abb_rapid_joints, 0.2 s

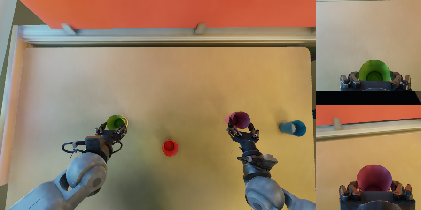R joints 29 38 -103 102 115 17 45, 603 -290 124, 76 -10 -64, -13 -99 0, 75. L joints -35 -44 96 -93 -132 17 -42, 585 254 135, 48 3 -88, 4 -100 -2, 75. Camera 588 62 808, 11 1 -99, 1 -100 -1
T_ROB_R: MoveAbsJ [28.8,37.6,-102.8,102.1,115.4,17.4,45.0], vmax, fine, tool0;
T_ROB_R: g_MoveTo 75.3;
T_ROB_L: MoveAbsJ [-34.8,-43.7,95.6,-92.6,-132.1,17.3,-41.7], vmax, fine, tool0;
T_ROB_L: g_MoveTo 75.4;

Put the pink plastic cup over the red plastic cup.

T_ROB_R: g_MoveTo 34.9;
T_ROB_L: MoveAbsJ [-34.2,-42.4,94.8,-93.8,-131.7,16.9,-42.2], vmax, fine, tool0;
T_ROB_L: g_MoveTo 34.9;
